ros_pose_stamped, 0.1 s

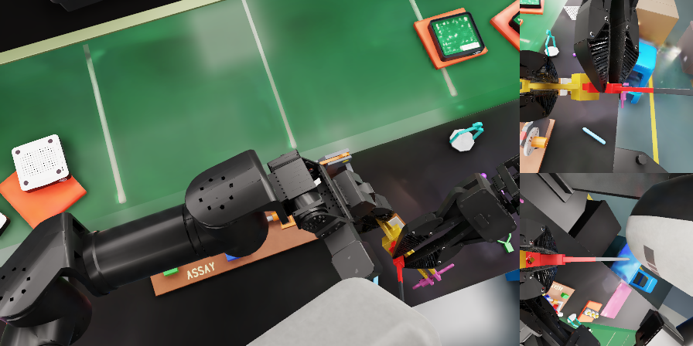R 195 -203 316, -17 82 -55, 81 43 39, 13. L 265 -208 273, -19 -56 -81, -18 83 -53, 8. Camera 153 38 1142, 28 -9 -96, -32 -95 0
right_pose: {position: {x: 0.1953, y: -0.2033, z: 0.3163}, orientation: {x: -0.375, y: -0.795, z: -0.381, w: 0.287}}
right_gripper: {position: 0.0135}
left_pose: {position: {x: 0.2653, y: -0.2075, z: 0.2732}, orientation: {x: 0.058, y: -0.949, z: 0.287, w: 0.117}}
left_gripper: {position: 0.0079}

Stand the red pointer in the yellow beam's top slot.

right_pose: {position: {x: 0.1985, y: -0.2055, z: 0.3125}, orientation: {x: -0.376, y: -0.795, z: -0.380, w: 0.286}}
right_gripper: {position: 0.0000}
left_gripper: {position: 0.0000}
